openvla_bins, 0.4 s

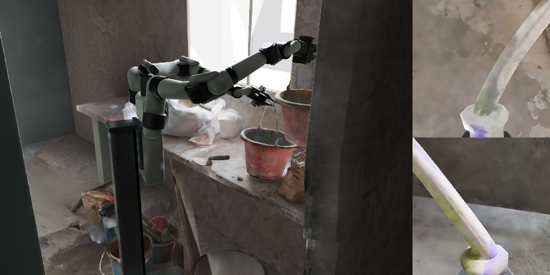R 434 -321 1423, 80 12 59, 26 -95 -16, 14. L 324 -166 1762, 88 42 22, -46 86 23, 15. Camera 827, 0 -94 -34

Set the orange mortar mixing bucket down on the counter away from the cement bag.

129 129 127 128 128 128 0 128 141 132 128 127 128 0
